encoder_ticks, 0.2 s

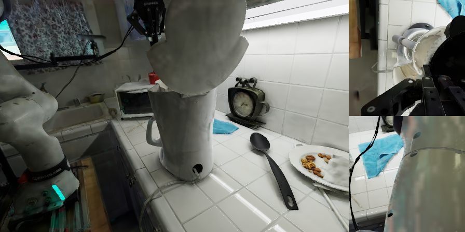R joints -24 -19 -10 -104 7 86 57, 388 -219 412, 8 16 -98, 100 3 9, 5. Camera 159 -707 403, 45 81 -37, 85 -52 -10
1778,1836,1937,860,2132,3023,2698,5

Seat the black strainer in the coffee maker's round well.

1781,1842,1934,867,2140,3021,2696,0
